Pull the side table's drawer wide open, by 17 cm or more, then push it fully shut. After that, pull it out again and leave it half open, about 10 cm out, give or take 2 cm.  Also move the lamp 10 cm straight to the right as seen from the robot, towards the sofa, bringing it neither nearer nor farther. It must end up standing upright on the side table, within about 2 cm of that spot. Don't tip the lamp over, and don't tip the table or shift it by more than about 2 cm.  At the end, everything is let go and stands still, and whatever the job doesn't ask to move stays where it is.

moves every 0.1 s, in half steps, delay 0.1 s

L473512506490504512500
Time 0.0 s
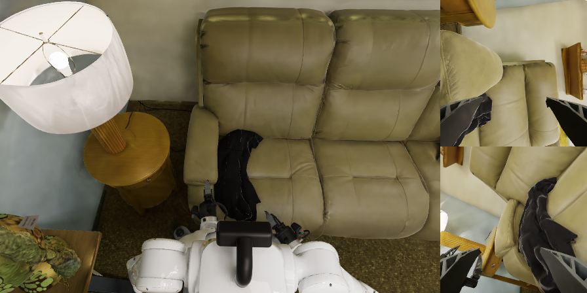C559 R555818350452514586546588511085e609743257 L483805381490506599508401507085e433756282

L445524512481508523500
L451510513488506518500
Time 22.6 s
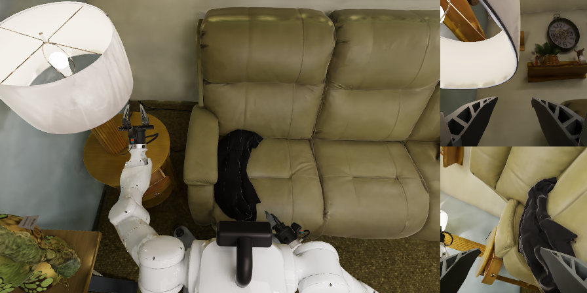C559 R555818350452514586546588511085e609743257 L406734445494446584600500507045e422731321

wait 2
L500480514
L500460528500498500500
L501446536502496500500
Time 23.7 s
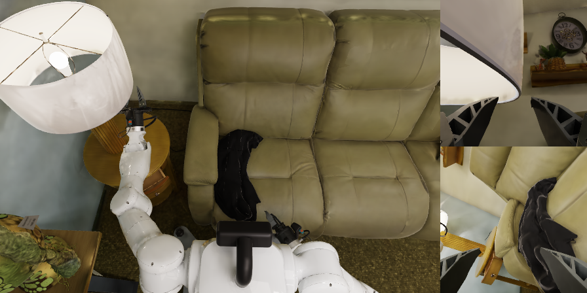C559 R555818350452514586546588511085e609743257 L406715457493446584600501510041e424725328

L499476504502500498489
L505494503500500500465
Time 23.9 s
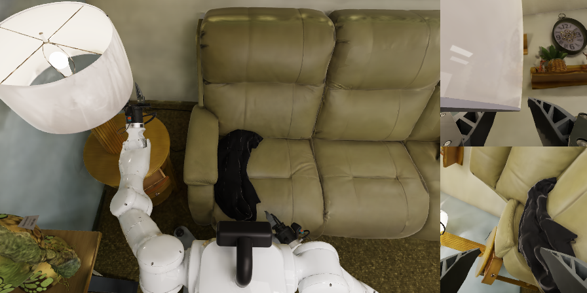C559 R555818350452514586546588511085e609743257 L406713457492445583600500510031e424725328

L500498502498500500469
L502502502498500500484
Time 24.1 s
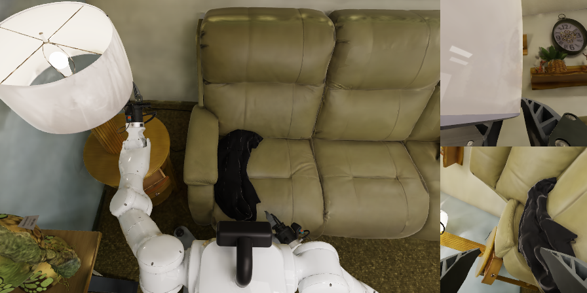C559 R555818350452514586546588511085e609743257 L406712458491446583599500510009e424725328

L500502500500500500492
L500502500500500500492
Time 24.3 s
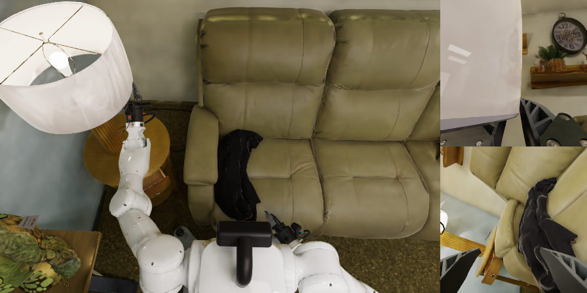C559 R555818350452514586546588511085e609743257 L406712458492446583599500510009e424725328

L500502500500500500492
hold
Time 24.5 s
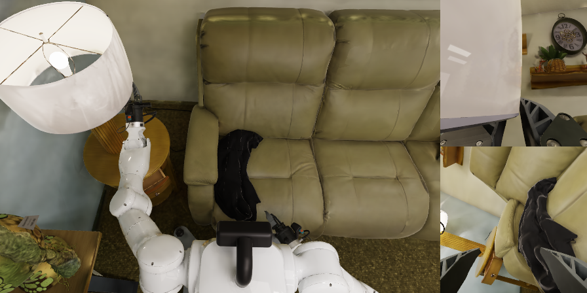C559 R555818350452514586546588511085e609743257 L406712458492445583599500510009e424725328

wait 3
L504492499
L508484499
L516478500
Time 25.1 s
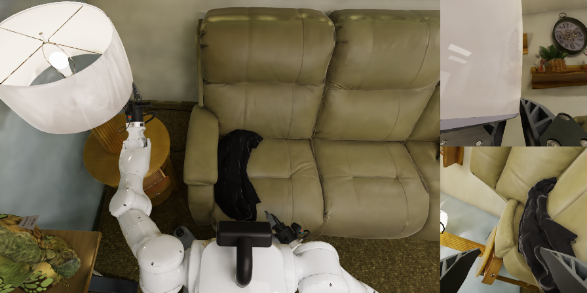C559 R555818350452514586546588511085e609743257 L405712458490447584599499511009e423725328

L524470499
L536466499505504503491
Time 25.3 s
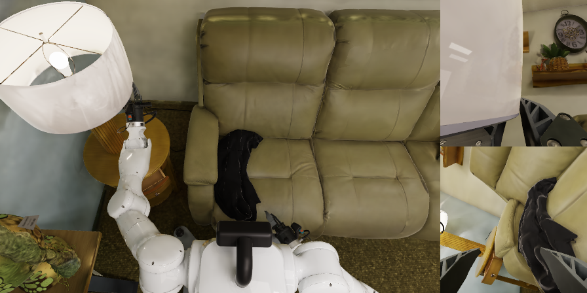C559 R555818350452514586546588511085e609743257 L405712458489448585599499512010e422725327

L548460497507506503491
L556460498507506503491
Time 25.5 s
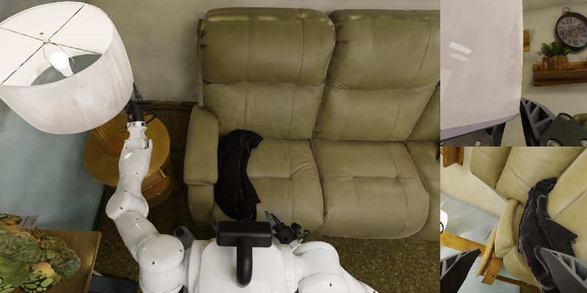C559 R555818350452514586546588511085e609743257 L407712458488449585599499513010e421725326

L558460498508506503491
L554462498508506503491e508510501
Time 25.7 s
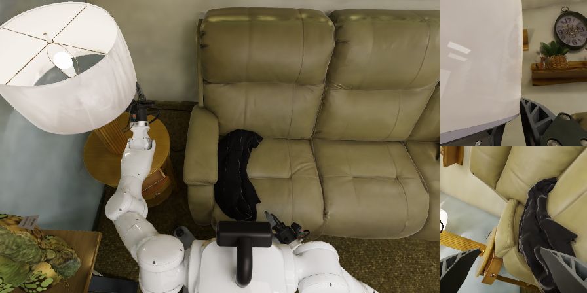C559 R555818350452514586546588511085e609743257 L411712458489449585599500513010e421726325

L552462499508506503491e510510501
L554462496510506501491
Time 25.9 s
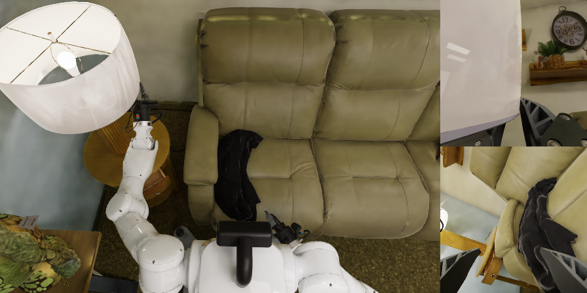C559 R555818350452514586546588511085e609743257 L415712458490449586599501512010e422727325

L554460496510504501491
L556460498508506501491
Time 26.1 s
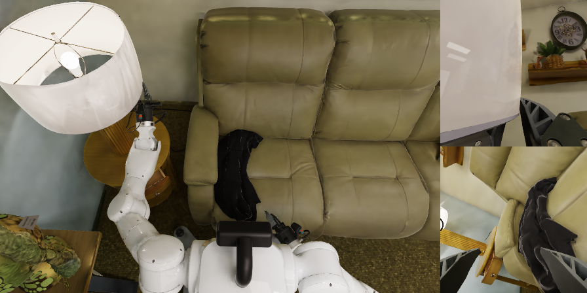C559 R555818350452514586546588511085e609743257 L417712458488449585599500514010e422728325

L561462499508508501491
L558462498510506501491
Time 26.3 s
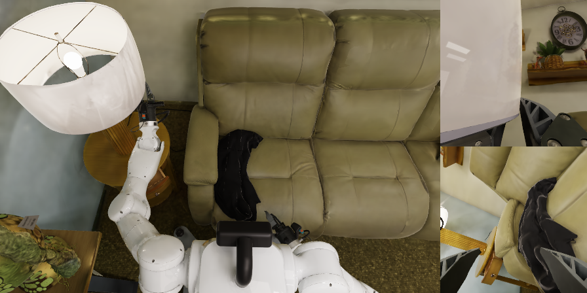C559 R555818350452514586546588511085e609743257 L421712458489449586599500513010e423728325

L552462497510506501491
L548462497508508503491
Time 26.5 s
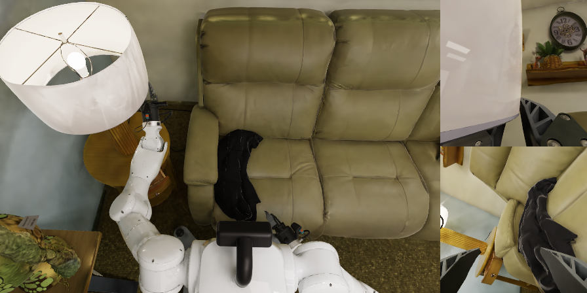C559 R555818350452514586546588511085e609743257 L423712458488449585599499513010e423729325

L542462496508506503491
L540460496508506501491
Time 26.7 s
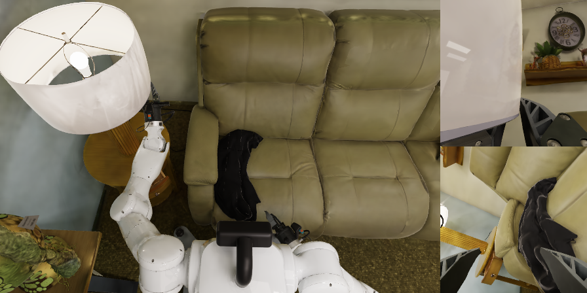C559 R555818350452514586546588511085e609743257 L425712458489449585599500513010e424729325

L538462497508506501491
L536462497508506501491
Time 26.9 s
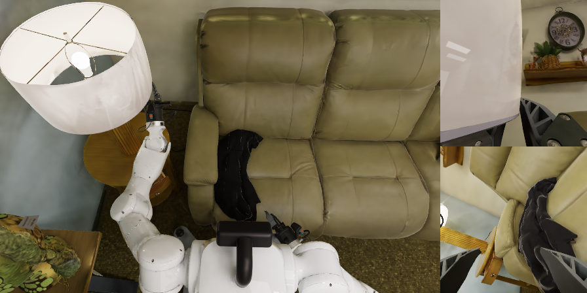C559 R555818350452514586546588511085e609743257 L427712458489449586599500513010e424729325

L534462497510506503491
L536462497510506503491
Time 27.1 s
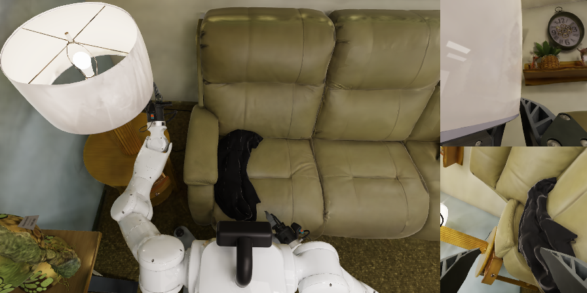C559 R555818350452514586546588511085e609743257 L428712458489449585599500513010e424729325

L532462497508506501491
L528462498508506501491
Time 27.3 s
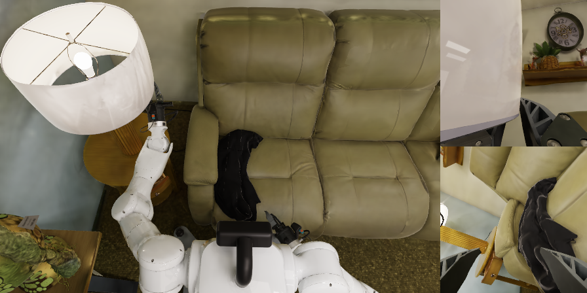C559 R555818350452514586546588511085e609743257 L428712458489449585599500513010e425729325

L526462496508506501491
L522462497508506501491
